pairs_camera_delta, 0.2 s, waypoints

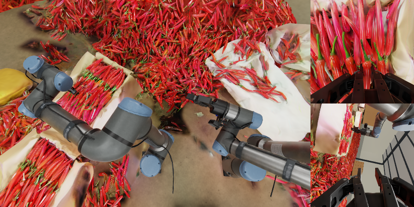R 163 -33 659, -92 -36 14, -11 -10 -99, 34. L -507 -73 874, 2 31 95, -79 -58 21, 16. Camera 1050, -2 -31 -95

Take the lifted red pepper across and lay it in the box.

R: position x=+0 y=+0 z=+0 rotation rx=+0.0 ry=-0.1 rz=+0.0 grip=-1 | L: position x=+0 y=-2 z=-6 rotation rx=+0.1 ry=+0.0 rz=+0.0 grip=+8
